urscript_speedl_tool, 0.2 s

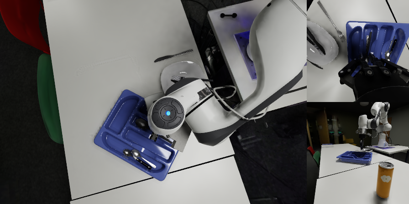R 28 707 65, -1 100 2, -44 1 -90, 27. Camera 817, 1 97 22, 100 -1 0

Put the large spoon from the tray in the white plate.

speedl(in_tool([-0.007, 0.010, 0.060, 0.02, 0.00, 0.01]), a=5)
rq_move(176)
